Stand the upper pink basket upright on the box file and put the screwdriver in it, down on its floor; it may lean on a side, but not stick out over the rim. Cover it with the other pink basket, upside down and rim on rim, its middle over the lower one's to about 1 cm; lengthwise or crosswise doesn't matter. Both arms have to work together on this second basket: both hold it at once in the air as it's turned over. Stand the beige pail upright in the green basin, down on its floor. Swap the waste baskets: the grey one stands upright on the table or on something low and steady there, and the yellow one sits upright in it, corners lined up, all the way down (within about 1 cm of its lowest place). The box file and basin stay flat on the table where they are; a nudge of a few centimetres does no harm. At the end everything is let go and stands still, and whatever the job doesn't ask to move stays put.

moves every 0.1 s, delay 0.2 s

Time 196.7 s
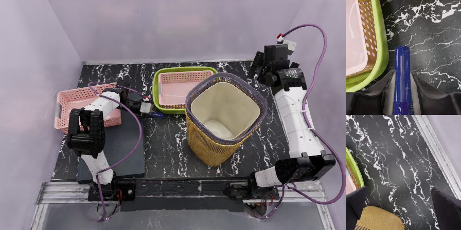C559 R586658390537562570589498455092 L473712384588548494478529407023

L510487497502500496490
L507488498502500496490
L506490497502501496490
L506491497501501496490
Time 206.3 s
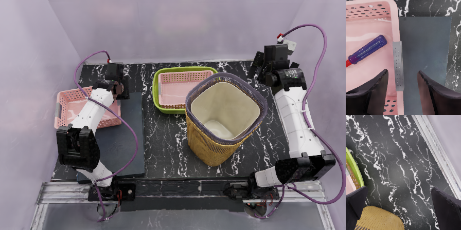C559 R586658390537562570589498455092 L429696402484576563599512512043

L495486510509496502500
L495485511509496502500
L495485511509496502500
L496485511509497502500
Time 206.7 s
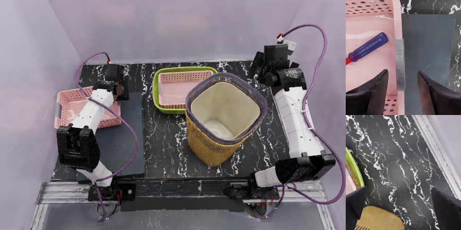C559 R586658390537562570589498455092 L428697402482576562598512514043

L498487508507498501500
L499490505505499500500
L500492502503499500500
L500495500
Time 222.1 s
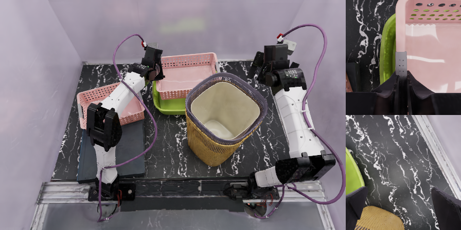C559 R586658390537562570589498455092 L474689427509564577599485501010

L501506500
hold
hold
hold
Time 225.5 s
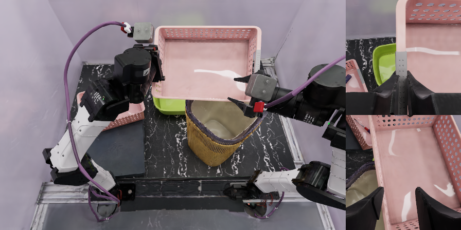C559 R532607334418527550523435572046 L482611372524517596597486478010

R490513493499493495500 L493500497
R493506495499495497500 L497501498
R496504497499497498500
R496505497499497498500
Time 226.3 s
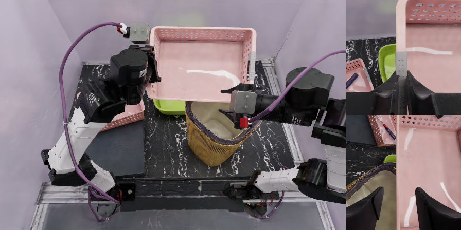C559 R527613332416536540507434575046 L479610371521517596597489481010

L503501502
L502501501
L502501502
L503501502
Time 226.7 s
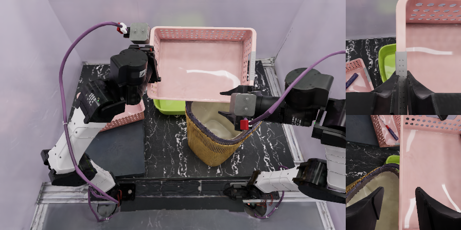C559 R526614331415537538505434575046 L479610371521517596597489481010

L502501502
L503501501
hold
hold
hold
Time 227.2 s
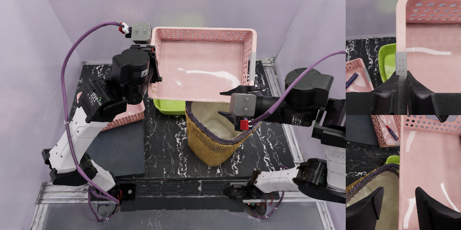C559 R526613331415537538505434575046 L479611371521518596597489480010

R494498503500501502500
R488497504
R481504509499501503500
R475512516498501503500
R480518522498502502500
R487519523
R496514522501501504500
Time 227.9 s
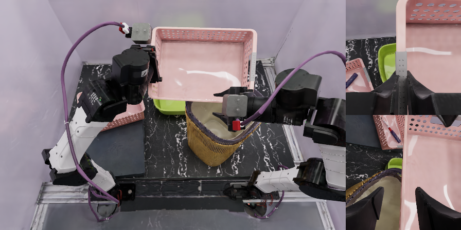C559 R522617332415539536502435576046 L479611371521518596597489480010

R501511518503500505500
R501506513503499505500
R499504511503499504500
R497501508502499503500
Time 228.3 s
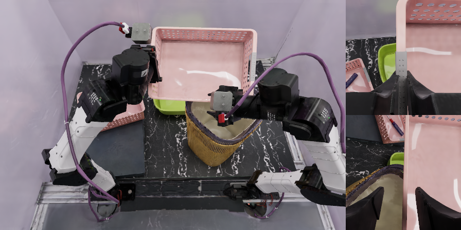C559 R521625339417542538504438578046 L479611371522518596597489480010

R497501506
R497500505
R498500505
R499500504501500501460
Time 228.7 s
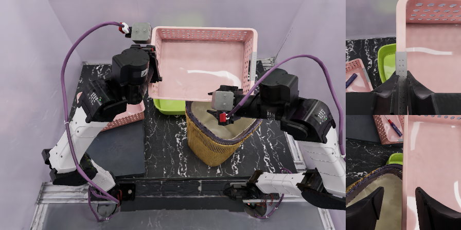C559 R521626340416540538505437578046 L480611371522517596597489480010

R499500504501500501460
R499501503501500501467
R499503502500500500495
R500502501
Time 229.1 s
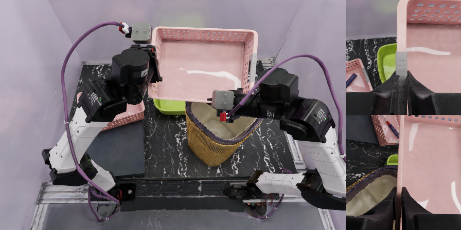C559 R521626341416538538505436577006 L480611371522517596597488480010

hold
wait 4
L499500500500500500526
L499500500500500500526
L499500499500500500524
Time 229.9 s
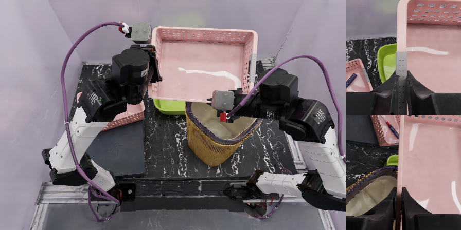C559 R521626341416538538506436577006 L480610371522517596597488480011

R499497501 L499507499499500504500
R499492500503500503496 L500511501498500506500
R499491500503500503496 L501513502497500507500
R500491500503500503496 L501510502498500506500
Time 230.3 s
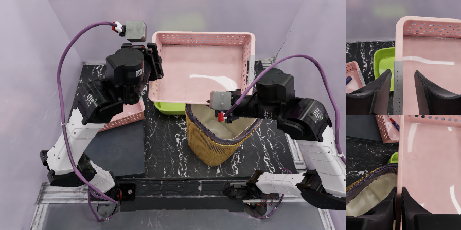C559 R521628341417542537504438579006 L479608371522513597596483480035

R500490500503500503496 L497509495497498506500
R500490500503500503496 L493509489497497507500
R500491500503500503496 L489507474497496506500
R500492500502500502496 L484501462498496504500
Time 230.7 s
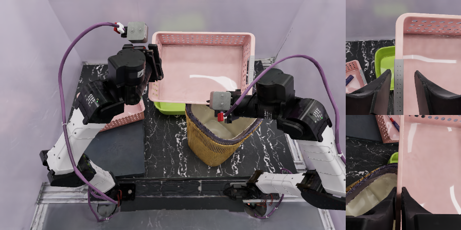C559 R521628341417541537504438579006 L479609371522515596597485480035

R500495500 L486496451496502500500
R500497500 L485492446495506496500
R499498499 L480493460487516485500
R499499499 L480500476478525477500
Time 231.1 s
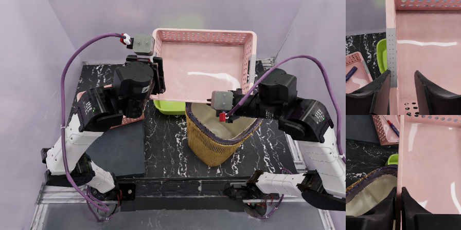C559 R521627341416539538505437577006 L480610359525519595597489477035

R500499497499497501496 L476505494473527472500
R501499496497496501496 L483503493472530468500
R504499495494494502496 L503503488473535468540
R506498493492493503496 L514504490473537468540
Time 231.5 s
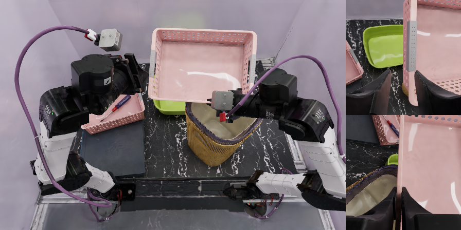C559 R521627341416539537505437577006 L469608358538526589590466471035

R508501492490492503496 L518505494471539467540
R508505490488490502496 L519504495471541466519
R508507489487489501496 L521503496470544465514
R508507489487489501496 L521500497471544465505
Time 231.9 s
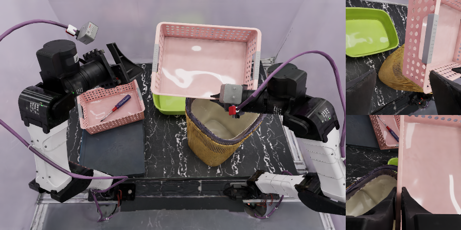C559 R524623342413535535508440579006 L464610360561529574571439466082

R508507487487488501496 L522494496475543466500
R508508485486488502496 L521490496479541469500
R508507484486488502496 L526486491486537474500
R508508483485488503496 L529487492491533480500
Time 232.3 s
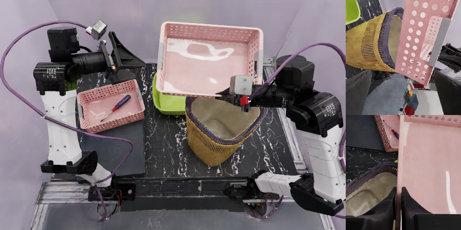C559 R527622343411534529507446584005 L468616368588526541538412473091

R508507484485488503496 L528492493494526487500
R508506485485489504496 L524494492497520491500
R506506488487490503496 L513494493499512494500
R504506489488492503496 L505492491500507496500
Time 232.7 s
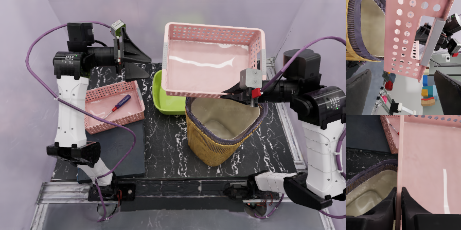C559 R532621344408533522504452588005 L478617369599512511515404478091

R501507487490493502496 L502493491500505497500
R499507485490494502496 L501494491500505497500
R498506484491494502496 L501494491500505497500
R497505486492494502496 L501494491500505497500
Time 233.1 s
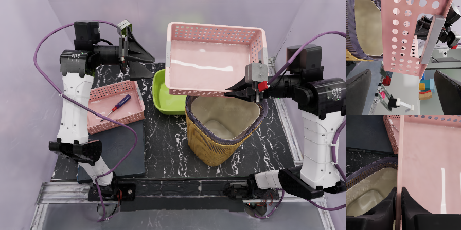C559 R533621345408533520503455589005 L479616369599511509513404477091

R497505487492495502496 L501495492500504498500
R497506488492495502496 L501497494500503499500
R498506490492496502496 L500498496
R499506492493497501496 L500498498
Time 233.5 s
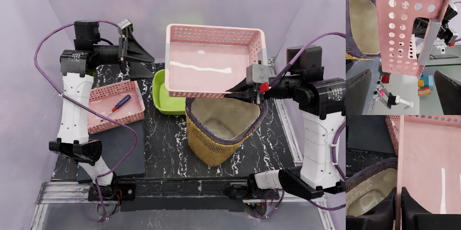C559 R533621343407533518501455590005 L480615368599509506510403477091

R499506495494498500496 L499499499
R500505498496499500496
R500503499 L500503502
L500504503
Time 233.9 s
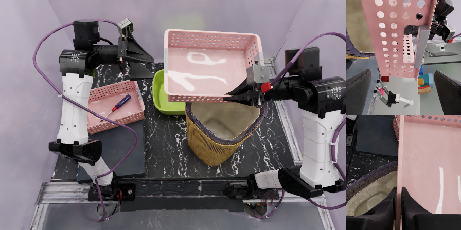C559 R533622341406532512499461592005 L479614366600508504509403475091

L500503504
L500502503
L500501502
hold
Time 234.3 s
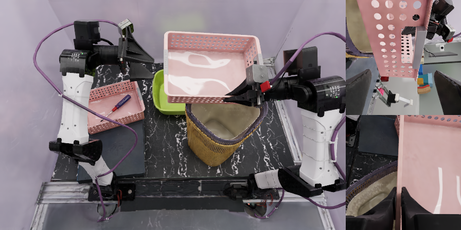C559 R533623341406532512499462593005 L480614367600509504509403477091

hold
R500498500
hold
hold
